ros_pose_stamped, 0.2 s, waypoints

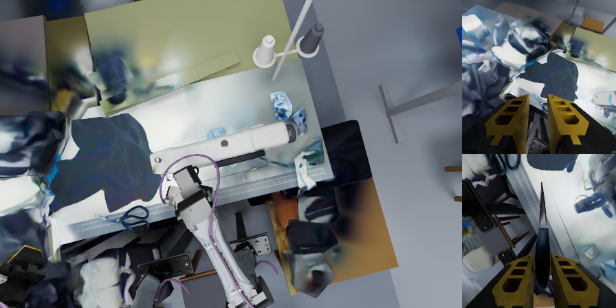R 239 -49 173, -6 22 -97, 89 -43 -16, 19. L 240 333 401, 64 30 -70, 43 -90 0, 22. Camera 309 -182 952, 8 -2 -100, -24 -97 0
right_pose: {position: {x: 0.2394, y: -0.0486, z: 0.1734}, orientation: {x: -0.844, y: -0.524, z: -0.032, w: 0.113}}
right_gripper: {position: 0.0188}
left_pose: {position: {x: 0.2403, y: 0.3329, z: 0.4009}, orientation: {x: -0.900, y: -0.204, z: -0.377, w: 0.083}}
left_gripper: {position: 0.0215}

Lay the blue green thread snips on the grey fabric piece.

right_pose: {position: {x: 0.2488, y: -0.0088, z: 0.1805}, orientation: {x: -0.852, y: -0.511, z: -0.041, w: 0.101}}
right_gripper: {position: 0.0000}
left_pose: {position: {x: 0.2403, y: 0.3328, z: 0.4009}, orientation: {x: -0.900, y: -0.203, z: -0.377, w: 0.083}}
left_gripper: {position: 0.0219}
